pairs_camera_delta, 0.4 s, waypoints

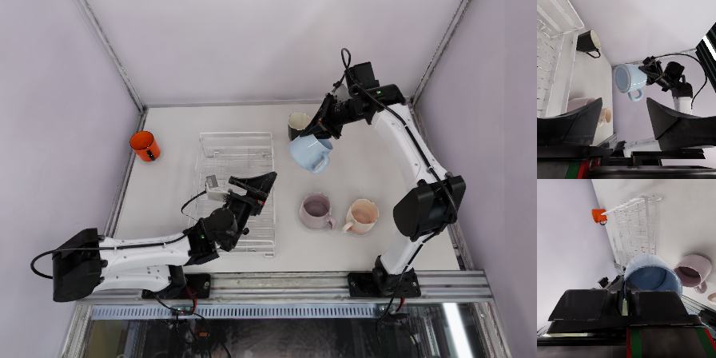R 103 -126 826, -68 10 73, 66 52 54, 4. L -3 11 801, 36 -81 46, 17 -43 -89, 87. Camera 953, -4 -51 -86

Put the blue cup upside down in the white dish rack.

R: position x=-47 y=-16 z=-28 rotation rx=-5.3 ry=-16.8 rz=+15.0 grip=-4 | L: position x=+6 y=-39 z=-16 rotation rx=+5.0 ry=+6.1 rz=-7.9 grip=+1
